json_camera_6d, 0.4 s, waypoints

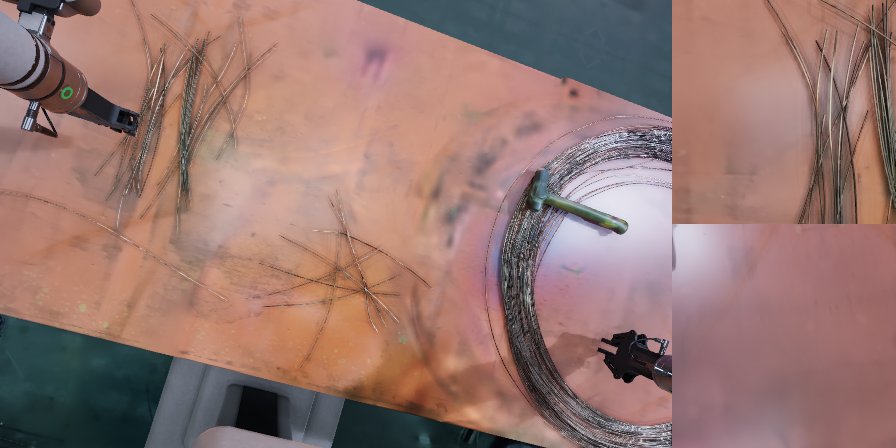R 511 232 767, -2 2 100, -37 93 -3, 13. L -303 -139 582, -3 6 100, 97 25 2, 12. Camera 709, 15 -3 -99
{"right": {"position": [0.511, 0.232, 0.767], "rotation": [0.929, 0.371, 0.009, -0.370, 0.928, -0.029], "gripper": 0.013}, "left": {"position": [-0.303, -0.139, 0.582], "rotation": [0.249, -0.967, 0.061, 0.968, 0.250, 0.016], "gripper": 0.012}}

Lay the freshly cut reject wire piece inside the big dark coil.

{"right": {"position": [0.463, 0.227, 0.703], "rotation": [0.981, 0.196, 0.019, -0.195, 0.981, -0.017], "gripper": 0.013}, "left": {"position": [-0.303, -0.139, 0.582], "rotation": [0.250, -0.966, 0.060, 0.968, 0.251, 0.016], "gripper": 0.013}}
